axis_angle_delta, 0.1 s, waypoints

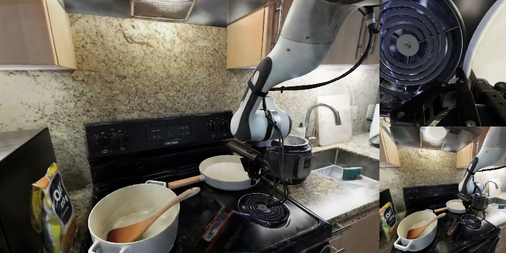R 493 -85 51, 4 0 -100, 100 5 4, 7. Camera 11 438 464, 86 -44 -26, -46 -89 -3

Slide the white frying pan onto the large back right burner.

position: 0.5 1.1 -1.6; rotation: 0.33 0.87 -0.37 1.7; gripper: 0.0
